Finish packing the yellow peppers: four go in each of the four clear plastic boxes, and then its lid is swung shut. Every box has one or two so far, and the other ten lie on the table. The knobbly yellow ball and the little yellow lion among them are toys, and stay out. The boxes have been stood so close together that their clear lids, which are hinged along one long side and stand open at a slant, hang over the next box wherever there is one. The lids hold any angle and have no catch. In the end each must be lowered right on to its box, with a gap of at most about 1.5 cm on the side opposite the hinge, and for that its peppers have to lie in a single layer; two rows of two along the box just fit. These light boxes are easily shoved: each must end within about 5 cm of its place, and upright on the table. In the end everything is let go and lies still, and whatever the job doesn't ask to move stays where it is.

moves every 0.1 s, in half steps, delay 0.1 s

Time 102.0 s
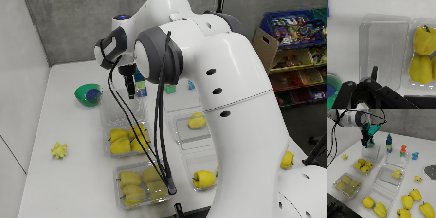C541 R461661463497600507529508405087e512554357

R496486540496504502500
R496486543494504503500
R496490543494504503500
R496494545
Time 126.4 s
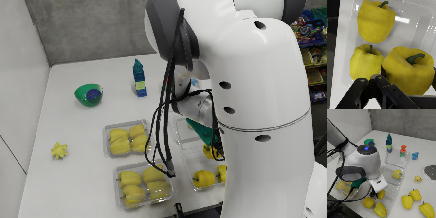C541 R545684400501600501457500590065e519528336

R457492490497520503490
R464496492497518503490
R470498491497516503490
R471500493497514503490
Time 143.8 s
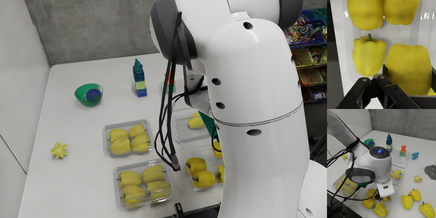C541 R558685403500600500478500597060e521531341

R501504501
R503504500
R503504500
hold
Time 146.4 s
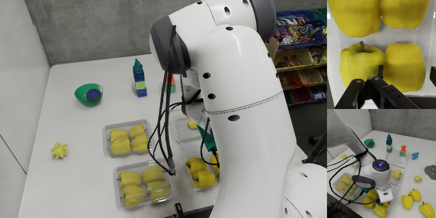C541 R557702403500600500480500598072e520543353

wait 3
R499474499
R499448499
R488414522490500499500
R473388538479500497500
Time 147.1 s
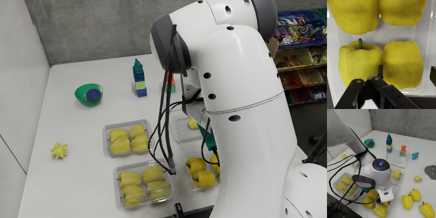C541 R559698405502600500479500598072e519541351

R453378560470502497509
R442382577467502494509
R444394590463504490513
R454404597460504487506
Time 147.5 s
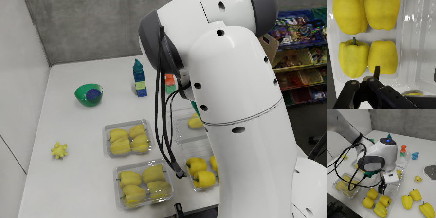C541 R550680417500599487477513596082e516537346

R468424593463504485505
R481442586465502482500
R495470561471502481500
R501484550475502483500
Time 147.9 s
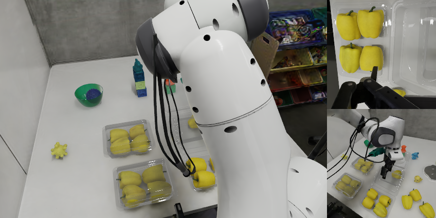C541 R542668431502596472476527593087e514543349

R500488544478502482500
R495486544480502484500
R492484544480502484500
R489484544478504485500
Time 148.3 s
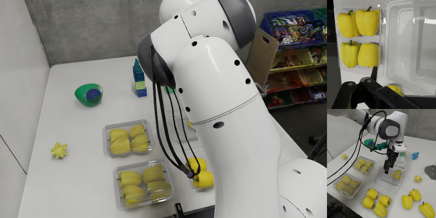C541 R540666437504594467476533591087e514549355

R489486544480504487500
R491494546481502485500
R491500546481502485500
R492510541481502482500
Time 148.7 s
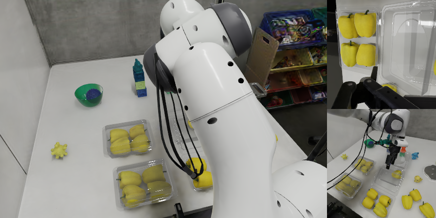C541 R537665443505592461477539589087e516557360

R493516534482502484500
R497520527485502484500
R499520516485502484500
R502518507487502485500
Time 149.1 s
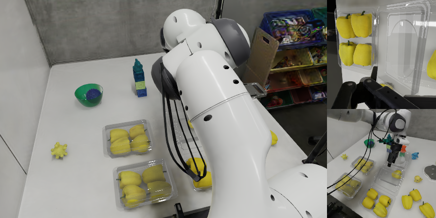C541 R536668448507589456477545587087e519567366

R502516504488502486500
R501516501488502486500
R500514500488502486500
R500514497490502488500
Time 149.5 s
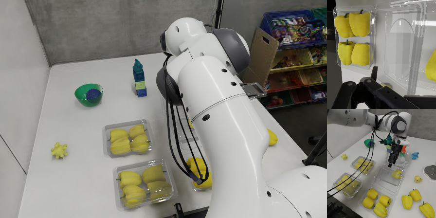C541 R536671449507588453477547585087e521572368

R501508496491502486500
R500502494492502488500
R500496492492504488500
R500494492494504489500
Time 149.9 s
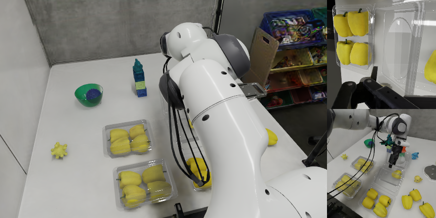C541 R536672450508588452477548585087e522576370

R500494492494504489500
R500494489494504489500
R500496492494502489500
R500500494497500492500
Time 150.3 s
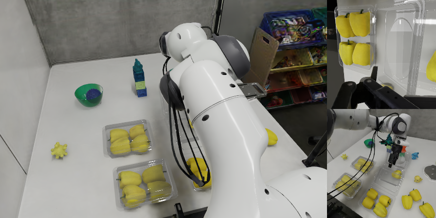C541 R536672449510586450480551584087e523577370

hold
hold
hold
hold
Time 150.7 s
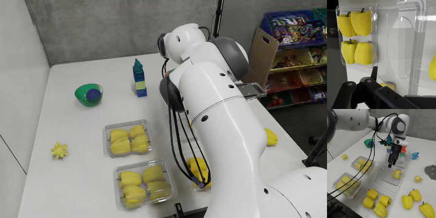C541 R536672449512586450481552584087e522578370

R501496499
R501496499
R501516493
R502534489
R503558481
R506578479
R506586479
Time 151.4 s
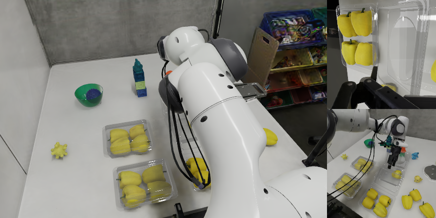C541 R536677447513585449481553583087e521579370

R505584480
R502568483503500506500
R501554484505500507500
R499544486505500507500
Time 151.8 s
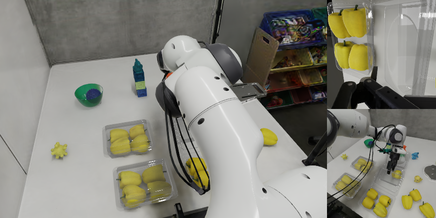C541 R538687443515584448482554582087e519582370

R499540486505500507500
R498540485505500507500
R499542483505500507500
R498534487506498508500
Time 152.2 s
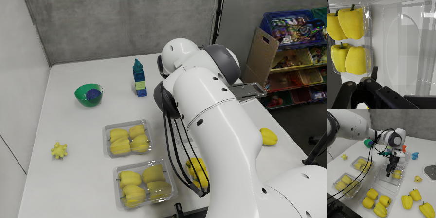C541 R538692441514584448483554582087e518582369

R498524493506498508500
R498510493505498507500
R498498490505500507500
R499488486505500507500
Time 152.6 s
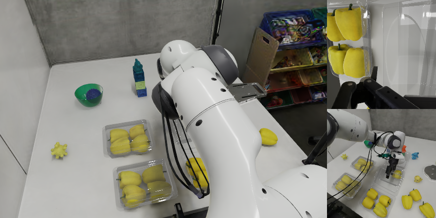C541 R538694440515584448483554582087e517582369

R501480484505500507500
R502468483503500508500
R502458483502498507500
R503452479502498507500
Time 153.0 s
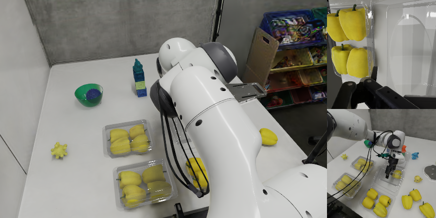C541 R539691438514584448483554582087e516579368

R503450473499498507500
R504446463496498504500
R508442456493498505500
R511438447493498505500
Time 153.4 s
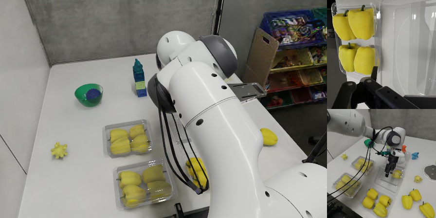C541 R539685436514584447483555582087e515574366

R510438442493500505500
R511434434492500503500
R511434429490500505500
R512434422490498505500
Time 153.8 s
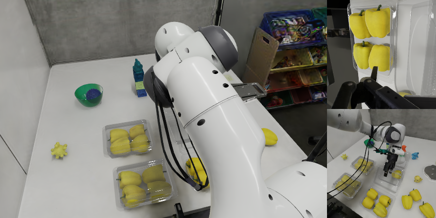C541 R541677430515581444484558580087e513567363

R514436417490498505500
R513444412492498506500
R515450407495498506500
R516460397496498507500
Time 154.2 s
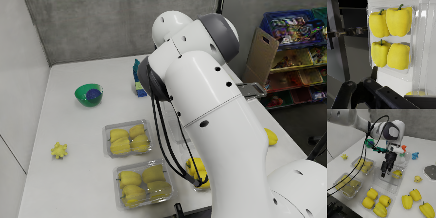C541 R543669421516578440485562577087e511559359

R518468392499498507500
R519480387503498508500
R521488383506498508500
R517492396506498508500
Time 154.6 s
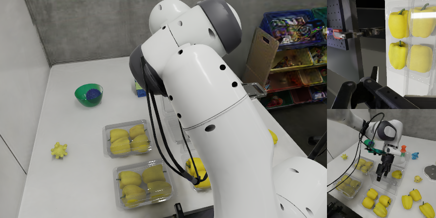C541 R546665408517577438486564576087e508549352

R516504397515498511500
R516514400526496513500
R514524402535496516500
R512528402538496518500
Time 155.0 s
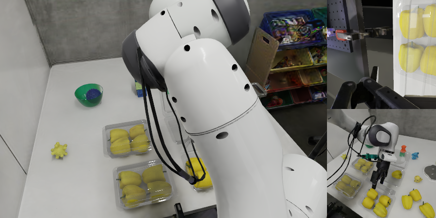C541 R550666397516582445485557581087e509539343

R503532408539498520500
R499536415538498521500
R496538425536498520500
R494542432536498520500
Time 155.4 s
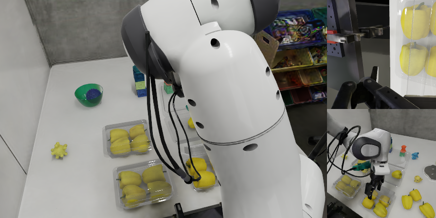C541 R552672387514591460481542589087e512529333

R495544441535500518500
R496546445535500518500
R498548449535500516500
R498552452535498516500
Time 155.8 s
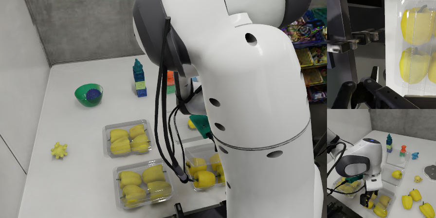C541 R553679381508597475479526594087e517525330

R502556456529498513500
R508554461524500509500
R513544468517500505500
R517538475511498502500
